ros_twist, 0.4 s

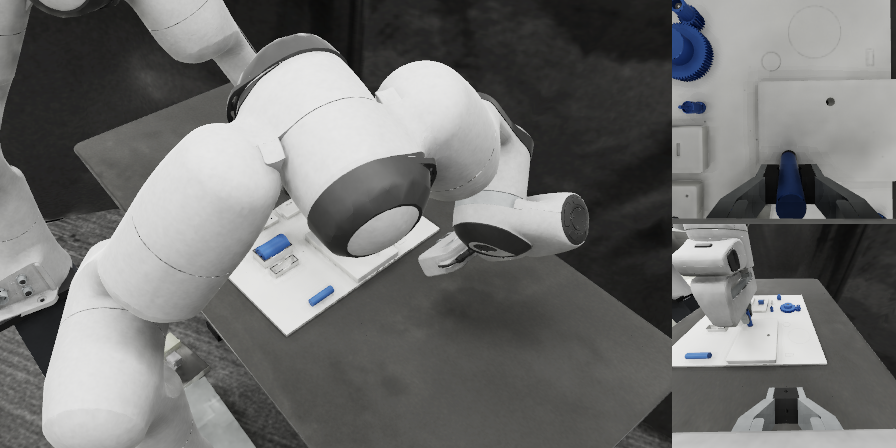R 567 -245 105, -1 71 -70, 100 2 0, 0. L 462 -36 51, 0 0 -100, 2 -100 0, 15. Camera -78 -716 922, 45 54 -71, 76 -64 0

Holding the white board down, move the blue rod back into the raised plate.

right_twist: {linear: {x: 0.000, y: 0.000, z: 0.000}, angular: {x: 0.00, y: 0.00, z: 0.00}}
right_gripper: {position: 0.000}
left_twist: {linear: {x: 0.001, y: -0.001, z: -0.021}, angular: {x: 0.00, y: 0.00, z: 0.00}}
left_gripper: {position: 0.000}
